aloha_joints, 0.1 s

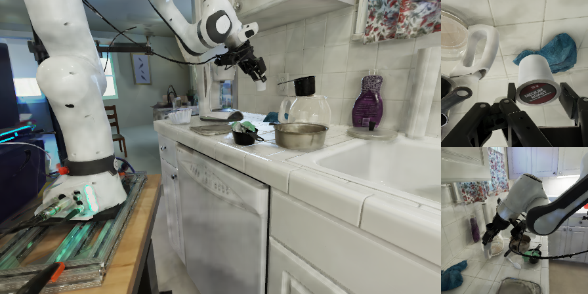R joints 9 -6 19 -133 -10 168 19, 564 315 209, 58 26 -77, -36 93 4, 47. Camera 270 -621 197, 12 95 -27, 99 -14 -3
[0.162, -0.100, 0.340, -2.324, -0.169, 2.924, 0.337, 0.57]

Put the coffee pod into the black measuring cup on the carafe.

[0.285, -0.195, 0.181, -2.335, 0.089, 2.930, -0.038, 0.10]
